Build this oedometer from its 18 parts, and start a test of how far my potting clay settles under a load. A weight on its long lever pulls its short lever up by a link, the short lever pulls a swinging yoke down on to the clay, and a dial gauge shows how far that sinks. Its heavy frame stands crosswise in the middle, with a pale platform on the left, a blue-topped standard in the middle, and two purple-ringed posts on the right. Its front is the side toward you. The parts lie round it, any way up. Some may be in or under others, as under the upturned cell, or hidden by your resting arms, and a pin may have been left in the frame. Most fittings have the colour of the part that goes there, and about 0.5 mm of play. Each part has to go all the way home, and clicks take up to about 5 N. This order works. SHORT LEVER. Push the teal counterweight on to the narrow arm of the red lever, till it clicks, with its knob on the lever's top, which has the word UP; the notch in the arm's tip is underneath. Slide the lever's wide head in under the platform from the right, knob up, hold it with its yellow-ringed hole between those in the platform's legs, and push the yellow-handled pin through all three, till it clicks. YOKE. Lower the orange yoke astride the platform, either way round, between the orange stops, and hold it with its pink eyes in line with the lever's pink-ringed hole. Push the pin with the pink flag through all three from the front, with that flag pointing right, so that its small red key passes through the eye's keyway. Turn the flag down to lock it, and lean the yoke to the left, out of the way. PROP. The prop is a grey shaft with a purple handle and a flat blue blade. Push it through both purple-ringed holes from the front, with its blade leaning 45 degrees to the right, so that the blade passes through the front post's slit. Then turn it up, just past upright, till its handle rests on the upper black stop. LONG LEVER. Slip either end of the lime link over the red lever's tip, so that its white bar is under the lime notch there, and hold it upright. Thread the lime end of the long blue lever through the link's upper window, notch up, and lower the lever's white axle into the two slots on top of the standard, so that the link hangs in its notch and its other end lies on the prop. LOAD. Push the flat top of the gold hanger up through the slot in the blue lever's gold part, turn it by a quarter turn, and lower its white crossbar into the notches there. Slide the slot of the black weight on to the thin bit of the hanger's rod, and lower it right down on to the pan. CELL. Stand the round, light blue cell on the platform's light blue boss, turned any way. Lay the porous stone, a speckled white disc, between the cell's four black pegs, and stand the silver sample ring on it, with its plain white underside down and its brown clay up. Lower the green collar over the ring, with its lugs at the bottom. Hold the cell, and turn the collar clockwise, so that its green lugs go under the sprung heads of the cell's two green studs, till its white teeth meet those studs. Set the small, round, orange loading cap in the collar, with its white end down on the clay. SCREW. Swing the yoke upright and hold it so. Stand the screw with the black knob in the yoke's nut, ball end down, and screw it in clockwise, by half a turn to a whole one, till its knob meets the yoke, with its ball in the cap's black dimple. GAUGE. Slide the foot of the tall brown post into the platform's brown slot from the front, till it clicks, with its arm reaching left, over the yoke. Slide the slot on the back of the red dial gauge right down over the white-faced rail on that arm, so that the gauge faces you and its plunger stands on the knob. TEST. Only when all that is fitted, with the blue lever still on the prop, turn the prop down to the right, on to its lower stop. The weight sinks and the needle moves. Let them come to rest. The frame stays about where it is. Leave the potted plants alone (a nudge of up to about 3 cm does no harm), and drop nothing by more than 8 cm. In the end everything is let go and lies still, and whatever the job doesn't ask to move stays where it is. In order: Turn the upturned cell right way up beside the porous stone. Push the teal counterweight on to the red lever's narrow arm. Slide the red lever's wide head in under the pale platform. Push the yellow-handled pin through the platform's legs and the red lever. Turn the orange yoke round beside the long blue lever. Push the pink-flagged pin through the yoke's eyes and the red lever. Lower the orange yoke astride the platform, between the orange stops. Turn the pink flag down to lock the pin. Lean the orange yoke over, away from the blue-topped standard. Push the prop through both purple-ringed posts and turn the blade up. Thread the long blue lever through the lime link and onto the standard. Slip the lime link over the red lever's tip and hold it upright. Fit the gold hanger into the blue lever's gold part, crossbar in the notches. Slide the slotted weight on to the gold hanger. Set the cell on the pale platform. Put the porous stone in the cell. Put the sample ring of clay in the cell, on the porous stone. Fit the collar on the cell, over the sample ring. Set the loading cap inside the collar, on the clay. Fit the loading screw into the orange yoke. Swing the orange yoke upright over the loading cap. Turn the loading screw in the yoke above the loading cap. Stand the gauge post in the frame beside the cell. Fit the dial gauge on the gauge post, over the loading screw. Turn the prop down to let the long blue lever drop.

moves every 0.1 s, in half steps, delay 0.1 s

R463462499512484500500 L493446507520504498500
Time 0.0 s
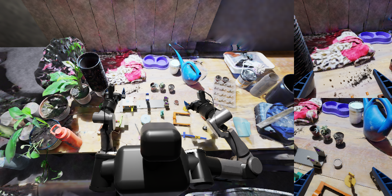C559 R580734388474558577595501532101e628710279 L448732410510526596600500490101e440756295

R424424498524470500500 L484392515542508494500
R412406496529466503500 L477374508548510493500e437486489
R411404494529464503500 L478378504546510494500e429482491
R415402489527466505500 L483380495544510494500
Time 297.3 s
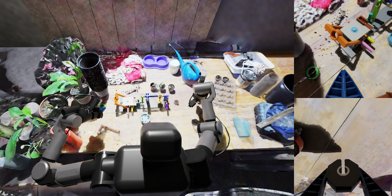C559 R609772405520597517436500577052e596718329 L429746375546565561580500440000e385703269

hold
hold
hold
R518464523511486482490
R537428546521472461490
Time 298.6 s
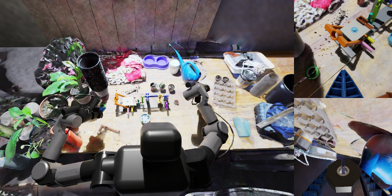C559 R611742425553560560415538536052e602716326 L429746375546565561580500440000e385703269

R444464527501464453490
R439470521499464451490
R428478517497464450490
R423484512495466450490
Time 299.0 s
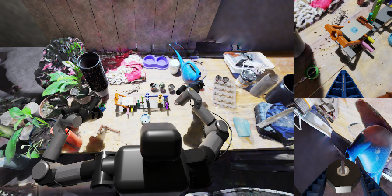C559 R600735430553541574428567514052e602716326 L429746375546565561580500440000e385703269

R414490506495466450490
R407492503495466450490
R402498498495468450490e477516508
R399498494497468450490e475518509
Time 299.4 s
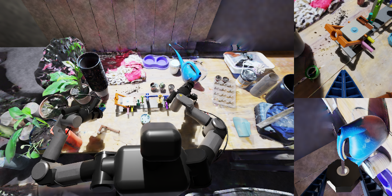C559 R582733431546526585457590496052e600716328 L429746375546565561580500440000e385703269

R392504485497468450490
R389502482497470450490
R380496475501470449490
R376492470503470449490
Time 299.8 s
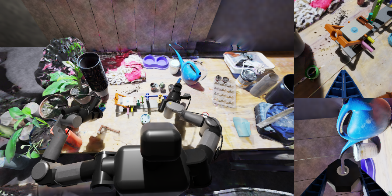C559 R560734428534513593496599488052e594719330 L429746375546565561580500440000e385703269

R373490464505470450490
R373484460507472452490e457522508
R375482452510474455490e454528504
R380486447511476459490
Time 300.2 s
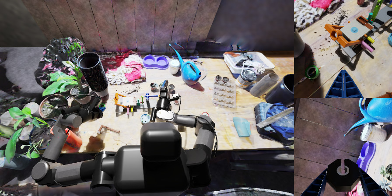C559 R535731420516500599535594495052e586721333 L429746375546565561580500440000e385703269

R384486442510480457490
R383478438512482457490
R406498432507490450490e446530496
R432518429500498445490e448544483
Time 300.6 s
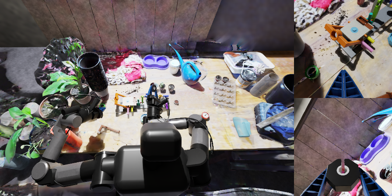C559 R512729408501490599564576507052e576723335 L429746375546565561580500440000e385703269

R475550442487510450490
R501558453483516450490
R531568470475520454490e485540472
R546574483470520457490e495546464
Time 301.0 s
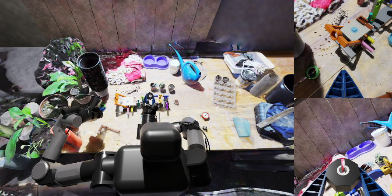C559 R508738397506498600589545495052e568730332 L429746375546565561580500440000e385703269

R565592498464524462490
R569600508464524462490
R565602523467522465490e494534469
R559606532470518471490e486538466
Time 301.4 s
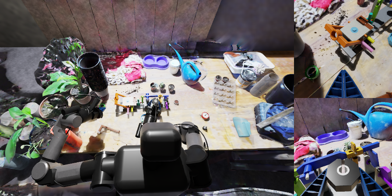C559 R521757398525519595596512473052e567736327 L429746375546565561580500440000e385703269

R538568517481512487490
R513520504495506497490
hold
hold
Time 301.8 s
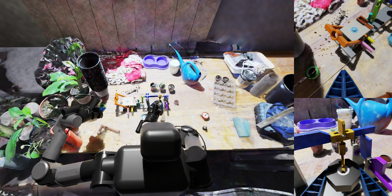C559 R527769401533526591594500466052e565740324 L429746375546565561580500440000e385703269

hold
hold
hold
hold
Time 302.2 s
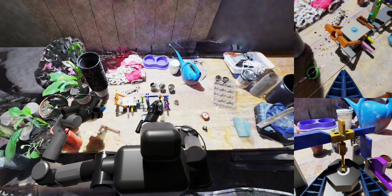C559 R527769401533526591594500465052e565740324 L429746375546565561580500440000e385703269

hold
R500500502
R501500504
hold
Re502508491
Re502508491
R502506498
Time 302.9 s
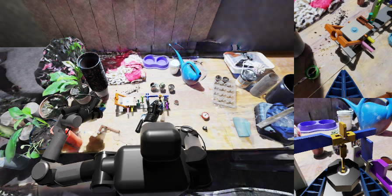C559 R527768401533525591594500466052e565741323 L429746375546565561580500440000e385703269

hold
hold
hold
R501500504
R501500506
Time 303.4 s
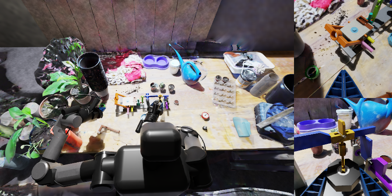C559 R527769401533526591594500465052e565741323 L429746375546565561580500440000e385703269

R503500508
R504500509e502512487
R504500511e503514485
R505506507
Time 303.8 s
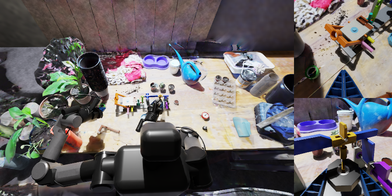C559 R527768403533525591594500466052e565742322 L429746375546565561580500440000e385703269

R506502509
R504500511
R506500511
R506496513e502508491
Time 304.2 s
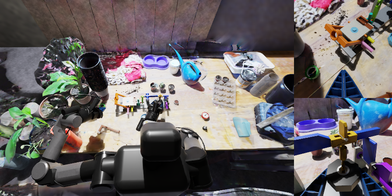C559 R528769405533526591594500466052e565743321 L429746375546565561580500440000e385703269

R507496515e502508489
R506504509
R503502508
R504500509
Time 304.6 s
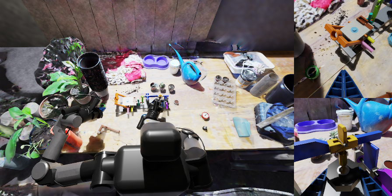C559 R529769407533526591594500465052e565743320 L429746375546565561580500440000e385703269

R504498511
R503498508
R503498504
hold
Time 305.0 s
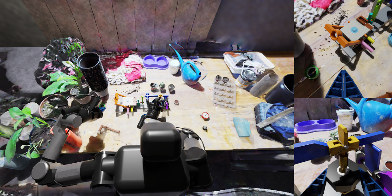C559 R529769408533526591594500466052e565743321 L429746375546565561580500440000e385703269

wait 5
R500502502
R500506502
R500510500
R500510498
R497512496
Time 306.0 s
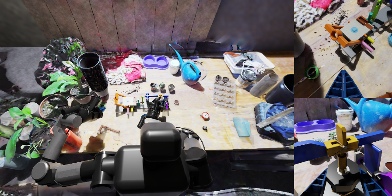C559 R530770409534525591594500465052e565743321 L429746375546565561580500440000e385703269

R497514496
R497510496
R497510496
R497510496
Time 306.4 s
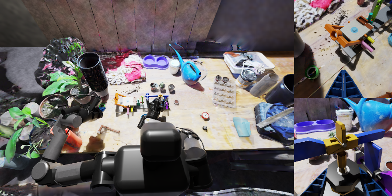C559 R530770409534525591594500465052e565743320 L429746375546565561580500440000e385703269

R497510494
R497510494
R497510494
R497508496
R500500500500500500490
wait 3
R500494500
R500486500
R500486500
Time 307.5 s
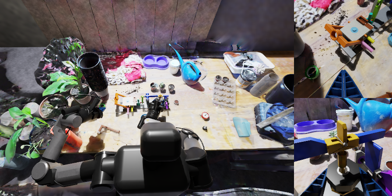C559 R530770409533525591594500466052e565743320 L429746375546565561580500440000e385703269

R503488504
R503492504
R501492504
R501492504
R501492504
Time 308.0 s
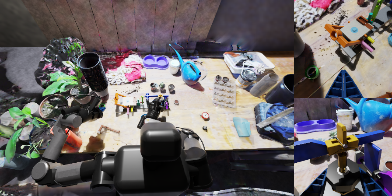C559 R530770409533525591594500466052e565743320 L429746375546565561580500440000e385703269

R500494502
R500496502
hold
hold
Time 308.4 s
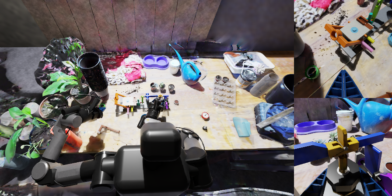C559 R530769409533525591594501466052e565743321 L429746375546565561580500440000e385703269

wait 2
R500502498
R499504496
R499508494498498500490
R499510494
R499508496
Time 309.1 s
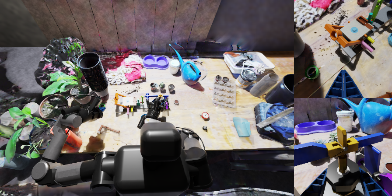C559 R530769409533525591594501466052e565743321 L429746375546565561580500440000e385703269

R497506496
R497506496
R499506496
R500504498
hold
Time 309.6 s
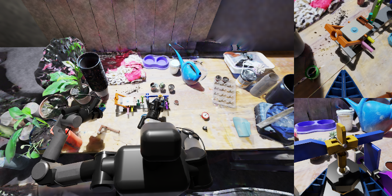C559 R530770408533525591594500466052e565743320 L429746375546565561580500440000e385703269

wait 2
R498502500
hold
R498504500
R498504500
R498504500
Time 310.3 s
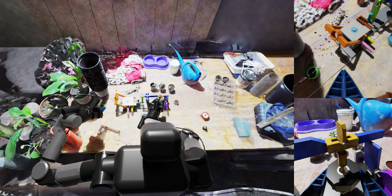C559 R530770409533526591594500466052e565743320 L429746375546565561580500440000e385703269

R500506500
R500508498
R500508498
R498506500
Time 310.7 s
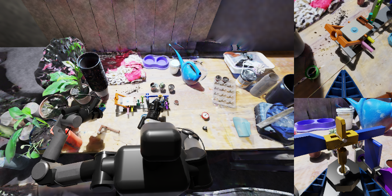C559 R530771409533526591594500466052e565744320 L429746375546565561580500440000e385703269

hold
hold
hold
hold
R500502498498500500514
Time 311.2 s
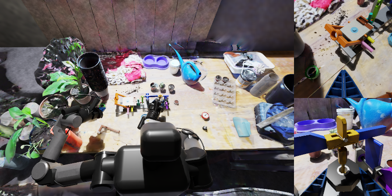C559 R529771409533525591594501466052e565744320 L429746375546565561580500440000e385703269

R500502498498500500507
hold
hold
hold
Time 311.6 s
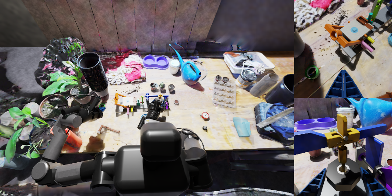C559 R529772409532526591594500466059e565744320 L429746375546565561580500440000e385703269

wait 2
R496496491
R492494479
R481488453 L550508497494512509500
R473482432 L599518494485522519500
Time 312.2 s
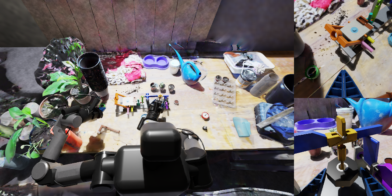C559 R529771405533526591594500466059e565744319 L430747375546566560579500439000e385703272

R470468459504490522500 L621520492484528523500
R476456492508482541500e547516471 L619520492486530523500
R498446509509482549500e565514468 L619526494486530523540
R505448507506484554500 L624528497488530523540
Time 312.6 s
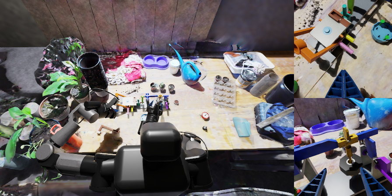C559 R522763399519527594595520475059e570747315 L453753373543580542567503426006e388698291

R526430507504490554500 L619536496486530521540
R544414506504496554500 L613544497486528521540
R564404506509502547500 L609552496486528521540
R580402505511506537500 L609558494484528521534
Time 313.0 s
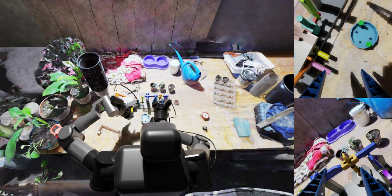C559 R528747400502528596580557482059e585745311 L477762372537590525550503413068e403708316

R590408504511508524500 L605560495484526523518
R596410503513510516500 L602560493484526523506
R601418498514512508500 L560534497490516514500
R604424493513512502500 L516508501499504504500
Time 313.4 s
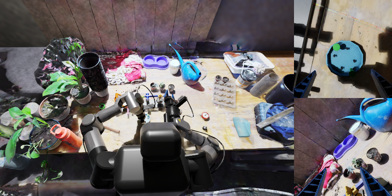C559 R546729400503521598568571483059e598740307 L497774370526596508533499406094e425713332

R610436488511512492500 L494500503
R615444483511512484500 L496502501
R620470476504510469500
R622492469496508458500
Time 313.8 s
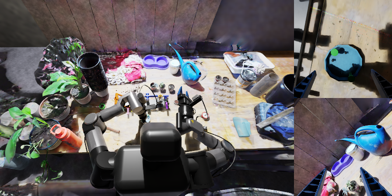C559 R569716398512512598573567483059e612731299 L499774371525597508532500405094e428713333

R608530468487504450500
R592558471480500445500e556420418
R576586470474496446500
R566600470470492449500
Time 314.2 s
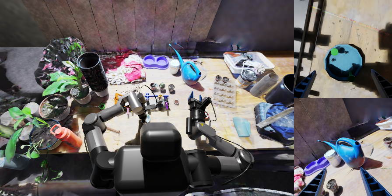C559 R588723392518516597591535478059e626715283 L498774370524597508532500405094e428713333

R557614467467490451500
R555616465465488454500
R532572478479494475500
R513524492495500493500
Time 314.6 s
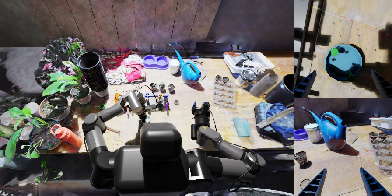C559 R599744386518531593598499481059e630703276 L498774371524597508532500405094e428713333

hold
hold
hold
hold
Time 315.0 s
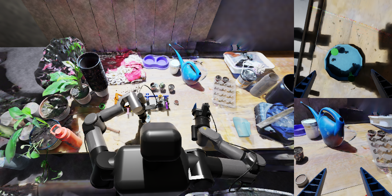C559 R600745385518532593598497481059e630703275 L498774371524597508532500405094e428714333

L504520501
L509540502500502498500
L512546500
L510542500
L510530500
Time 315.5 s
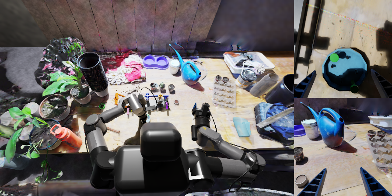C559 R600745385519531593598497481059e630703275 L500781371525596508532500405094e429716332

L506520499
L504508499498500500460
L504502497498500500460
L504500497500502500460
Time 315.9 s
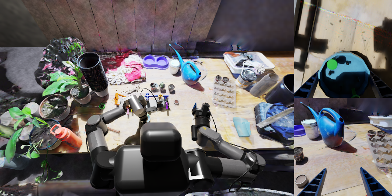C559 R600745385519531593598497481059e630703275 L500785372525596508532499405079e430718332

L502500500500502500460
L502500500500500500460
L502500498500500500460
L502494498
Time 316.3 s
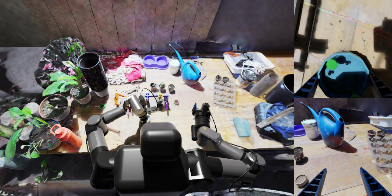C559 R600745385519531593598497481059e630703275 L500785372525596508532499405078e430718332

L502488500
L502474500
L502460502
L501448504
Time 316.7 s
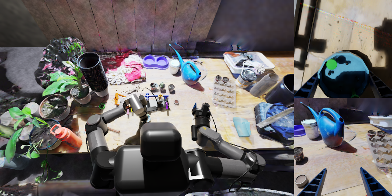C559 R600745385519531593598497481059e630703275 L501782371525597507532499405078e430717332

L501442506
L501462506
L501486504
hold
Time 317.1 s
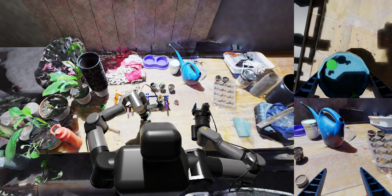C559 R600745385519531593598497481059e630703275 L501774371525597507531499405078e430713334

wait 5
L480468524498486500490
L458436546496472503490
L441434568498462502490
L438448570498458502490
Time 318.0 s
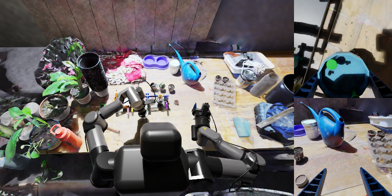C559 R600745385519531593598497481059e630703275 L495766377523597509544498410078e429709335

L428466572500454502490
L426476573500454500490
L419498570500454500490e483476497
L419510568502454500490e485484497
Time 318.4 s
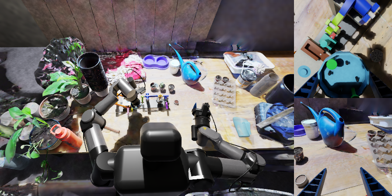C559 R600745385519531593598497481059e630703275 L480760392518597515571497430078e427704335

L420532560502458500490
L425548555504460497490
L454536527502476498490
L485514505498492500490
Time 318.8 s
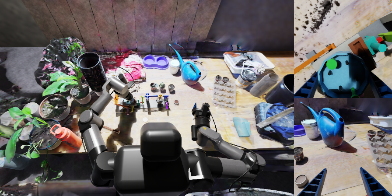C559 R600745385519531593598497481059e630703275 L465765404514597522588498453078e425703334

hold
hold
hold
hold
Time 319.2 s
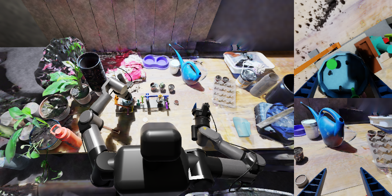C559 R600745385519531593598497481059e630703275 L464766404514597521589498454078e425704334

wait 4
L500506500
L500512500502502500490
L500512500
L498506498
hold
hold
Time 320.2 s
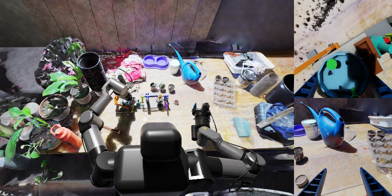C559 R600745385519531593598497481059e630703275 L465768404514597522589498454078e425705334

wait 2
L498502500
L498504500
L500506500
L500506500
L500506498
L500506498
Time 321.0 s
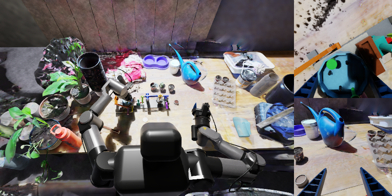C559 R600745385519531593598497481059e630703275 L464769404514596522589498454078e424705334

L500504500
hold
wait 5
L500502500500500500514
L500500500500500500511
